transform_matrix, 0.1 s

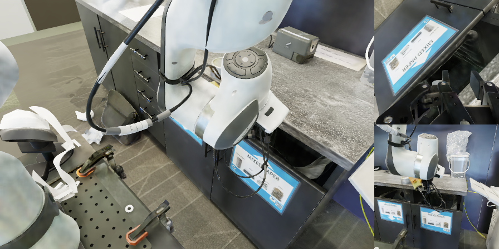R 559 -51 17, 51 21 -83, 56 66 51, 35. Camera 86 -315 480, 49 55 -68, 74 -67 0
matrix: -0.652 0.558 0.513 0.559 0.726 0.655 0.209 -0.051 -0.219 0.509 -0.833 0.017; gripper: 0.035

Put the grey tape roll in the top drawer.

matrix: -0.545 0.706 0.452 0.583 0.837 0.485 0.252 -0.020 -0.042 0.516 -0.856 0.053
